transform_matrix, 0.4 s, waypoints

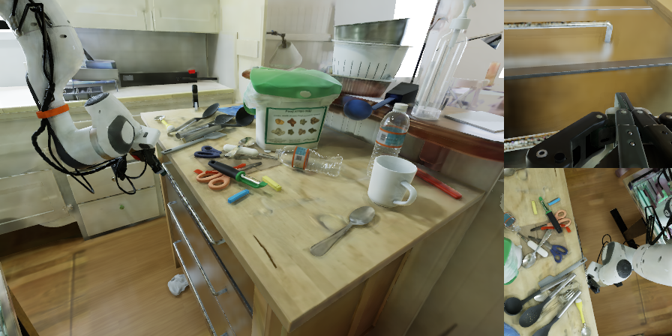R 561 143 -134, 48 8 -87, 20 96 20, 0. Camera 186 -630 330, 66 59 -47, 68 -73 4
matrix: -0.852 0.202 0.483 0.561 0.274 0.958 0.083 0.143 -0.446 0.203 -0.872 -0.134; gripper: 0.000

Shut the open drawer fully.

matrix: -0.880 0.231 0.414 0.510 0.283 0.957 0.067 0.147 -0.381 0.176 -0.908 -0.115; gripper: 0.053
